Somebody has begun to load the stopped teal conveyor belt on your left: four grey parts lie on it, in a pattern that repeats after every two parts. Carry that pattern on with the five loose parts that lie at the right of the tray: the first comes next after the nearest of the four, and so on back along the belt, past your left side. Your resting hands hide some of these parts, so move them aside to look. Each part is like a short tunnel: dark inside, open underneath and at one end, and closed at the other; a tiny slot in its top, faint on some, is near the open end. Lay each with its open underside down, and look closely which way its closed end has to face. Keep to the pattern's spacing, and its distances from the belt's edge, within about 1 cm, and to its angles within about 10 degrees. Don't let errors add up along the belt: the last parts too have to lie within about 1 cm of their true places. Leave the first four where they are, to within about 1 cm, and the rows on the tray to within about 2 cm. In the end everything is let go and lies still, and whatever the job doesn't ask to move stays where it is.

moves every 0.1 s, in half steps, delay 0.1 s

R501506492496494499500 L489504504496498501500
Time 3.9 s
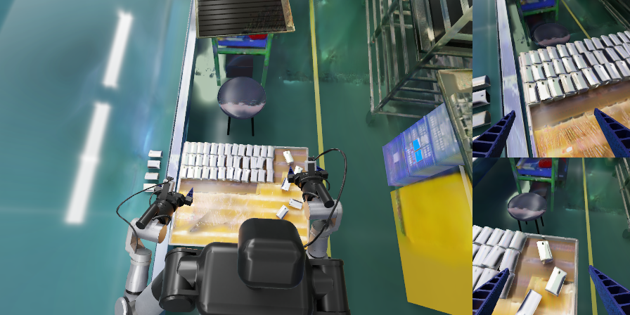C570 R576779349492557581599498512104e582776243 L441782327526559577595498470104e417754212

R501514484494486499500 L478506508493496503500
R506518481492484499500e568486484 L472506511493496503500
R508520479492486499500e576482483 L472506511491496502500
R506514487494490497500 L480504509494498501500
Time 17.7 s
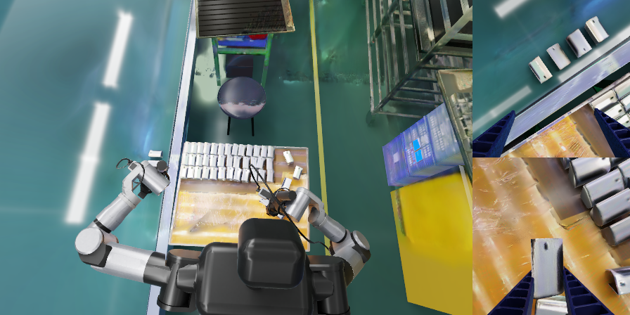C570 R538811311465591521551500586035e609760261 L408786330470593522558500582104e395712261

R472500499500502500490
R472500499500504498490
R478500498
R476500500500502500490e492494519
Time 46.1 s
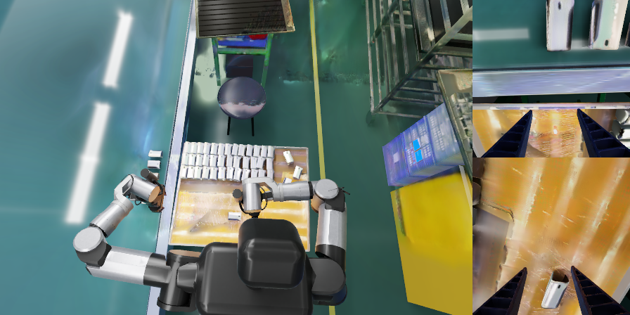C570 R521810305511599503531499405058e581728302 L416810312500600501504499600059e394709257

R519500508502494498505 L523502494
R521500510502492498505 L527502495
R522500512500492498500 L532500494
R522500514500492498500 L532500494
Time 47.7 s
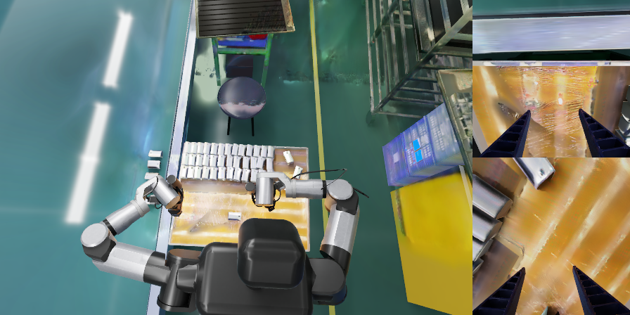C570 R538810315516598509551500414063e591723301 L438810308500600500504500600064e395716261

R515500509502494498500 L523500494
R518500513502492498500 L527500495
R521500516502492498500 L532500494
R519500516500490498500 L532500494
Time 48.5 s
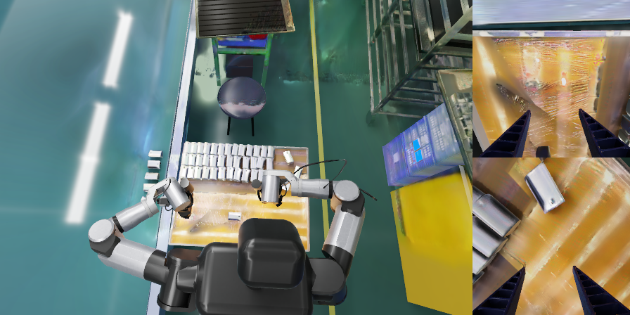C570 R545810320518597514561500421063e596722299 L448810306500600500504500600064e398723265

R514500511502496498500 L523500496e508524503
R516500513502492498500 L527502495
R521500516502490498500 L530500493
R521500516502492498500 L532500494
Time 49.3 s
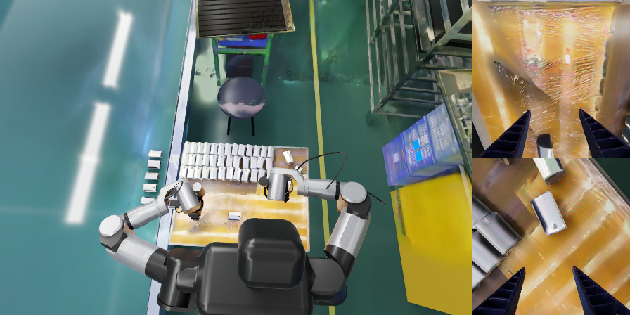C570 R553810325519597518569500428063e601720297 L459810304500600500504500600064e402731270

R516500515502494498500 L523500494
R518500515502492498500 L525500494
R521500516502492498500 L530500493
R521500518502492498500 L529500495
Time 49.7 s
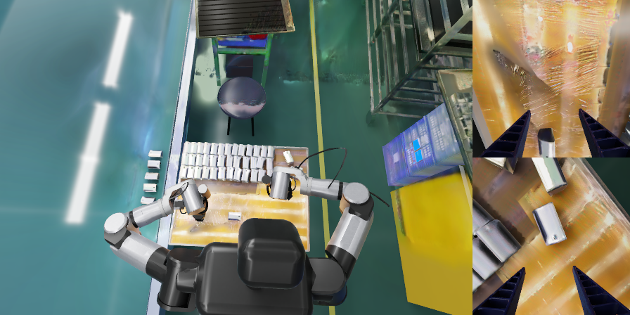C570 R556810328519596520573500431063e603719297 L464810303500600500504500600064e405734272

R519502518502492498500 L532500494
R521502516502492498500 L532500494
R521502516502492498500 L532500494
R516502511 L521500496
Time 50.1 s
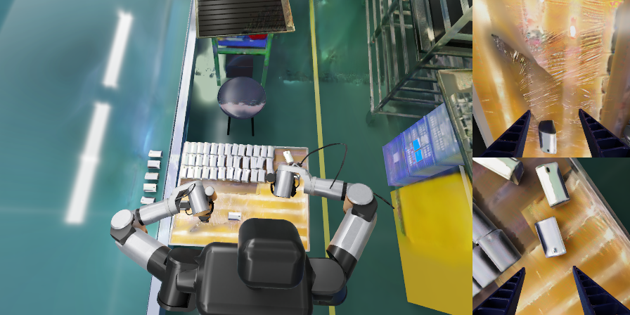C570 R560810332519596523577500436063e605718296 L470810302500600500504500600064e408737275

R516502511502494498500 L521500496
R518502513502492498500 L525500494e514498521
R521502516502492498500e512506492 L532500494e518496526
R521502518502492498500e512508492 L532500494
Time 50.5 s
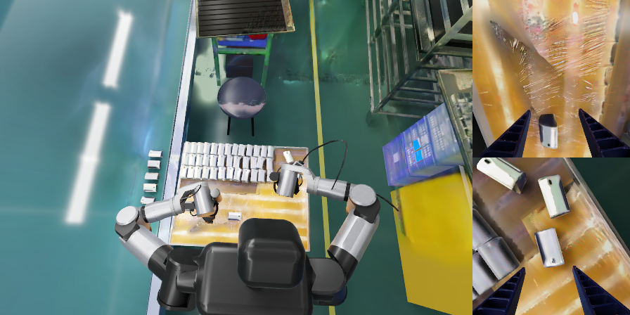C570 R563810334519595525580500440063e607717294 L475810301500600500504500600064e412739278

R521502516502494498500 L532500494
R519500518502492498500 L530500493
R519500518502492498500 L529500495500498500500
R516502513 L521500496e512490521
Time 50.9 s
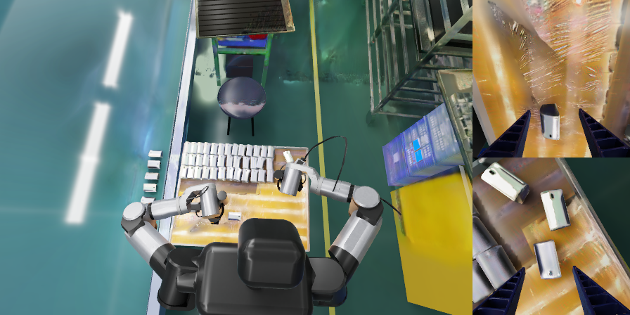C570 R567810338518594528583500445063e609718293 L481810300500600500504500600064e416740282

R516504511500494498500 L521500496e512486523
R518506513502492498500 L523502496
R521506516502492498500 L530504493
R519508516502492498500 L527504495
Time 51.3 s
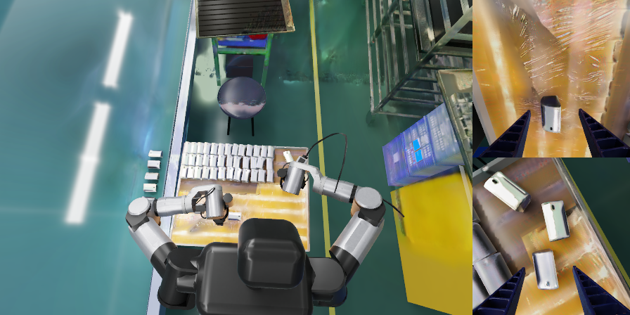C570 R571811341517594530587500450063e611717292 L487810298500600500503500600064e420740287

R518506515502494498500 L525502496e520492522
R518506511502494498500 L523502496e518488522
R516506511502494498500 L521502498
R514506511 L519502495
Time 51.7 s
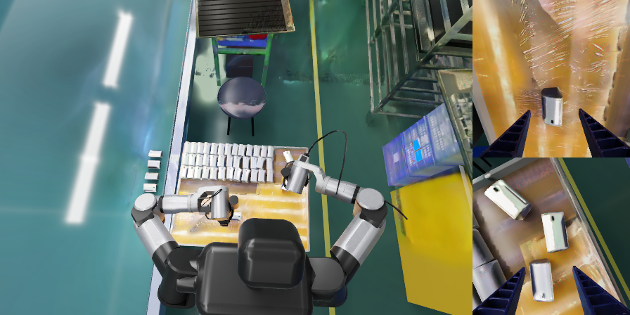C570 R574811344517593533589500454063e612717291 L492811298500600500503500600064e424740290

R512504510500496498500 L517502497
R509502506 L509502498e508486514
R508504503500496500500 L508504499e506484513
R507506505502494500500 L508504499
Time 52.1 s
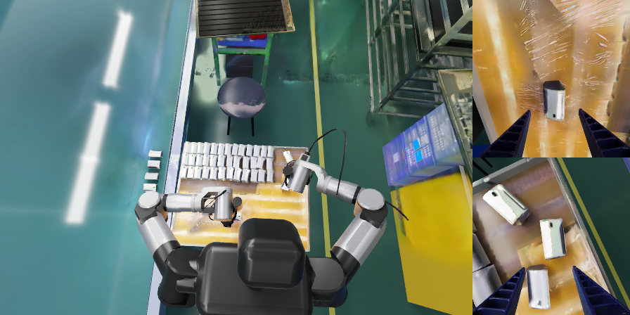C570 R575812345516593533590500456063e613717291 L494811297500600500503500600064e427740292

R511506506502496498500 L513504496
R509506506500496498500 L513504498
R507506505500494498500 L510504500
R507506505 L508504499e508490512
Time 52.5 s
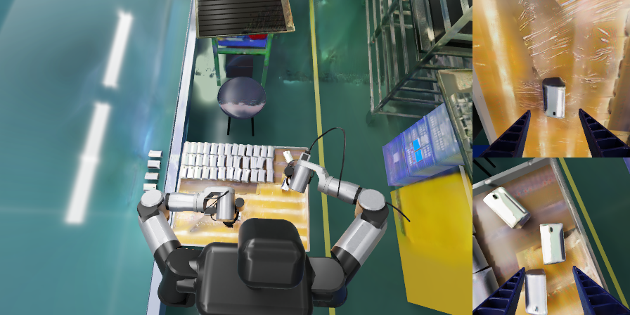C570 R576812347516592535591500459063e613717290 L496812297500600500503500600064e428739293

R507506505502496500500 L509504498e508486512
R507504505 L508504499
R508504503500496498500 L509504498
R508504503500494498500 L511504498
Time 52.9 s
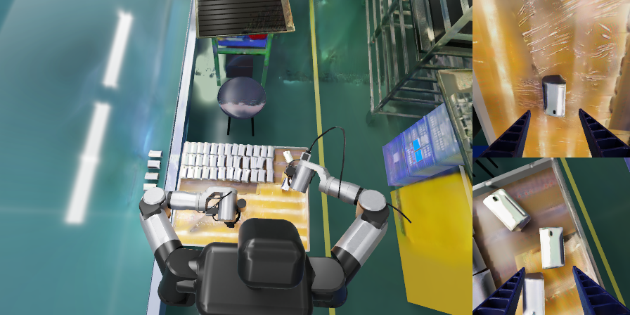C570 R578813348515592536592500462063e614717290 L498812297500600500503500600064e430738295

R507506505 L509504498
R507506505502496500500 L509504498
R507504505 L511502498
R508504503502496498500 L510502500e510492510
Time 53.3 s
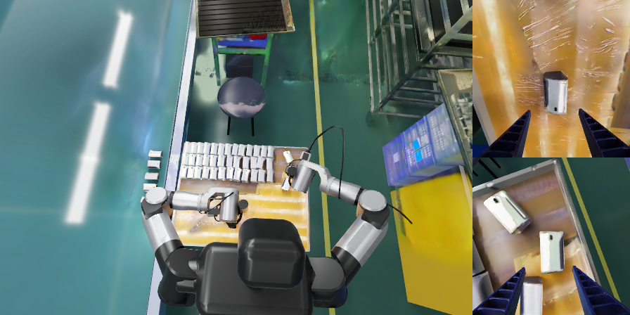C570 R579814349514592538594500465063e614717289 L500813296500600500503500600064e432739295

R506504503 L504502499e505490507
R504504499
hold
hold
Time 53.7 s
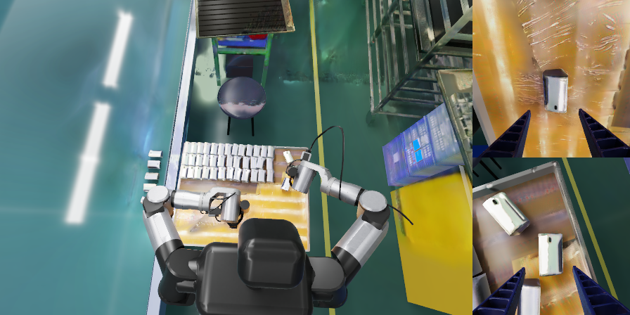C570 R579814350514591539594500466063e615718289 L501813296500600500503500600064e433738296

hold
R504512503 L498512502
R504522509 L494524501
R504528509 L490530500
R502524509 L490528500
R504526509 L494528501
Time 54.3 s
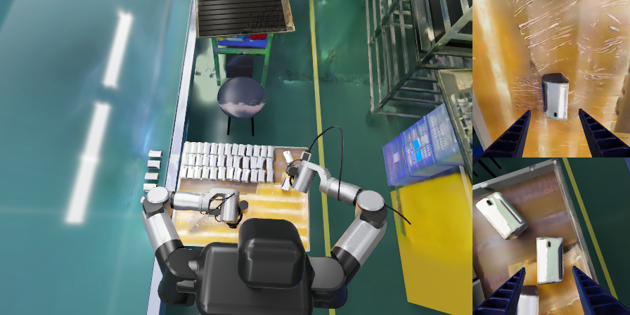C570 R580818351514591539594500466063e614720289 L500817296500600500504500600064e432739295

R504526511 L498530500
R504526509 L500528498
R502522509498500500486 L501526496500500500485
R502522509498500500486 L500524498500500500485
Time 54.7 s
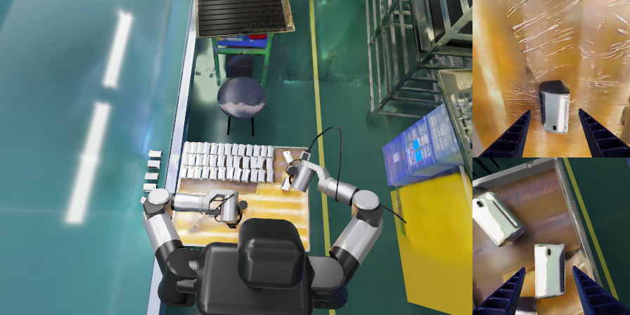C570 R581823353514591538594500466060e612723290 L499823297500600500503500600061e432741294

R501512506500500500470 L501516496500502500470
R502506500500500500477 L500508498500502500477
R500502500500500500487 L501504496498500500488
R500502500500500500494 L501504496498500500492
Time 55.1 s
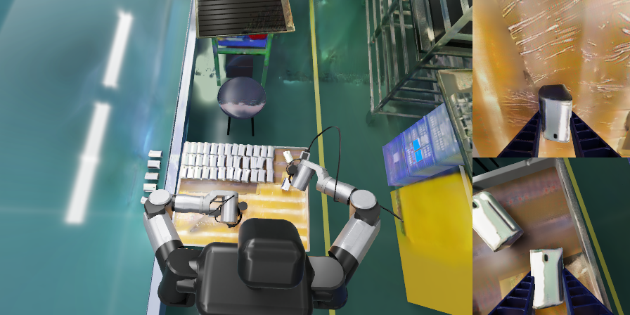C570 R581825354514591538594500466034e611724290 L499825297500600501504499600036e432742293

R500490500500500500494 L501492496500500500492
R500478498500500500494 L501480496500500500492
R500470500500500500504 L500470498
R497470504 L501470504
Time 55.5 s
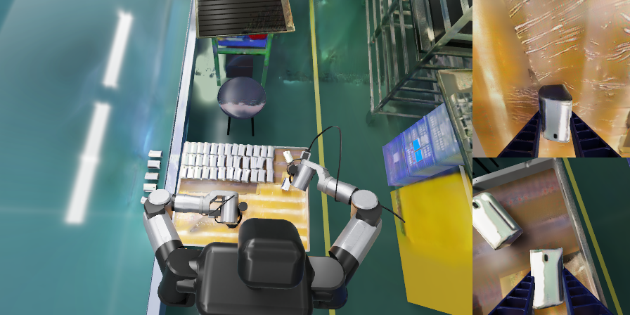C570 R582823354514591538594499466034e612723290 L499823296500600500503500600036e432742294

R498470502 L501472504e498498500
R498468502e509492494 L502470502e498498500
R498468502e509494494 L502470498
R498470502 L500470500
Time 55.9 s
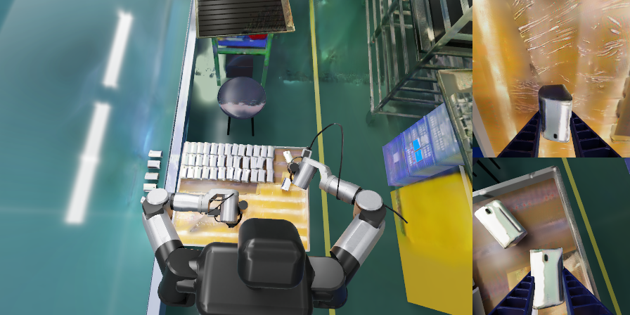C570 R581817354514591538594499466034e613720290 L499817296500600500503500600036e432740294

R500470500 L499470504
R500468502 L502470502
R500474502 L502476502
R498486502 L502488502
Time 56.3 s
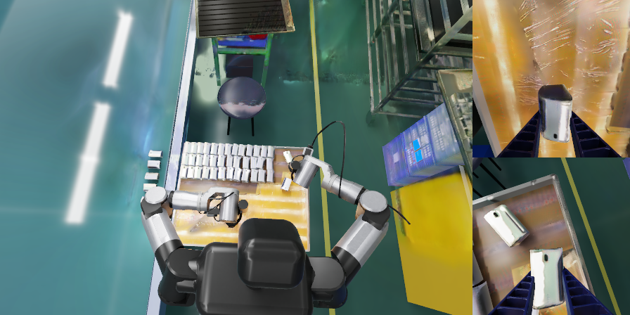C570 R581812354514591538594499466034e614718289 L499811296500600500503500600036e431738295

R498494502 L500496502
hold
hold
R492498490500498500500 L487498502
R485498481500494500500 L475500504
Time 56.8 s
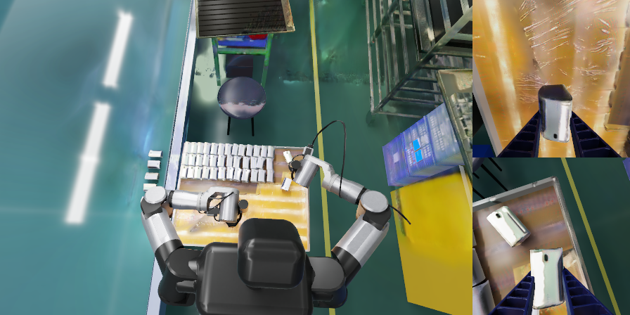C570 R581811354514591538594500467034e615717289 L499810297500600500503500600036e431737295

R482500478500490500500 L471502501
R484502477500490500500 L472502499
R482502474500490500500 L474500499
R482500474500490500500 L473500501
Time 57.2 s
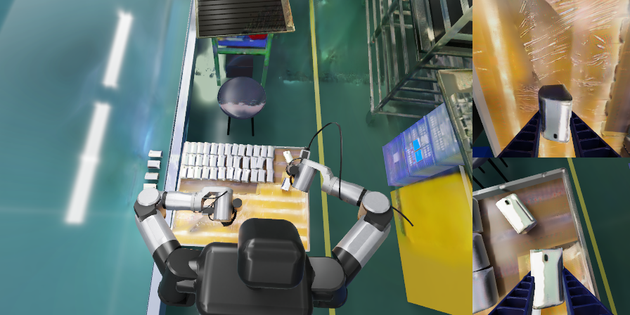C570 R577810350511591539596500473034e616717288 L493810297499600501503499600036e426735293

R482500474498492500500 L473500501
R489502482498494500500 L480502498
R487500481500494500500 L480502498
R486500479500492500500 L476500500
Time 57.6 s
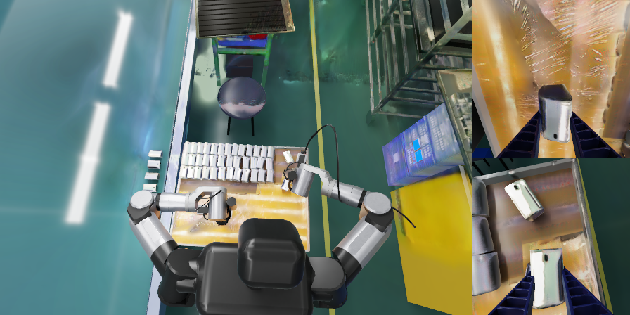C570 R574810345509591539598500478034e617716287 L488810298499600501503499600036e421733291

R480502476500490500500 L471500501
R482502478500490500500 L472502499
R482502476500490500500 L472502499
R484500477500490500500 L472500499
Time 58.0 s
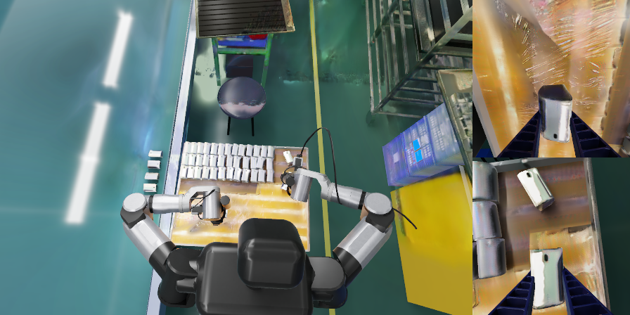C570 R570810341506591540599500485034e617716287 L482810298500600501503499600036e416731288

R482502476498492500500 L473500501
R487502483500494500500 L480502500
R483500483500492500500e500512498 L480502498
R481500480500492500500 L476500498
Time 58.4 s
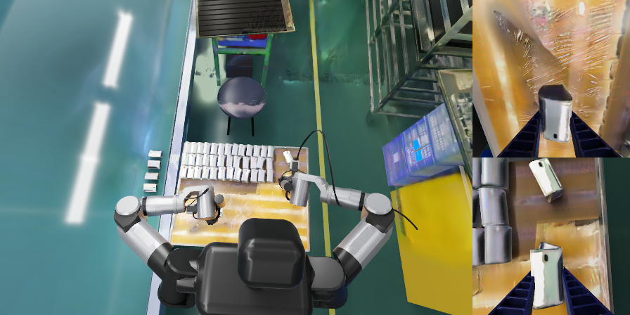C570 R567810337504591540600500491034e617717287 L477810299500600501503499600036e411728284

R477500480500492500500 L472500499
R475500479500490500500 L471502501
R475500479500490500500 L471502501
R477502480500490500500 L474502499
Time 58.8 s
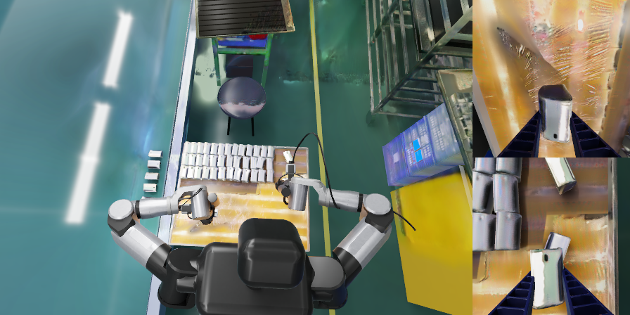C570 R562810333501591541600500497034e617718287 L471810299500600501503499600036e407724281

R477502480498490500500 L472500499
R483500483498494500500 L480500498
R482500485500494500500 L480502500
R479500484500492500500 L476502500
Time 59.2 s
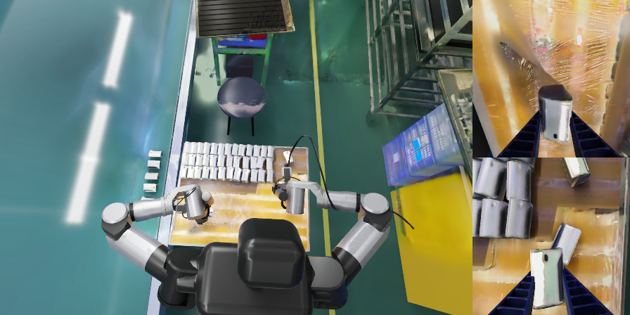C570 R558810330499592540600500503034e616719287 L466810299500600501503499600036e404721277

R475500481500490500500 L469502500
R475500483500490500500 L471502501e484492475
R475500483500490500500 L471502501e484492475
R475498483500490500500 L469502500
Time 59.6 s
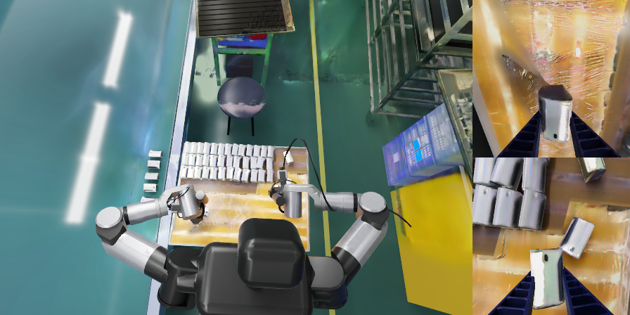C570 R554810326496592540600500510034e615720288 L460810299500600501504499600036e401718274

R475498483500490500500 L469500502
R482500489500492500500e494514501 L477500502
R482500489500492500500e494516501 L477502502
R476500485500492500500 L473502501
